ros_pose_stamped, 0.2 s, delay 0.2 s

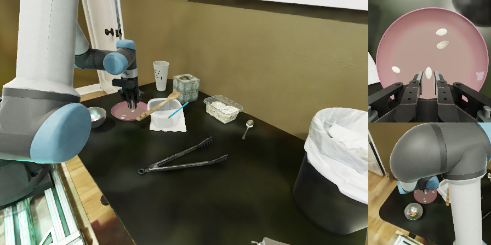R 457 283 39, 0 0 -100, -64 77 0, 17. Camera 117 -469 501, 56 60 -57, 76 -65 7
pose: {position: {x: 0.4573, y: 0.2833, z: 0.0393}, orientation: {x: -0.343, y: 0.939, z: -0.001, w: 0.002}}
gripper: {position: 0.0172}

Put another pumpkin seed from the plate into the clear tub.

pose: {position: {x: 0.4570, y: 0.2832, z: 0.0234}, orientation: {x: -0.342, y: 0.940, z: -0.001, w: 0.000}}
gripper: {position: 0.0171}
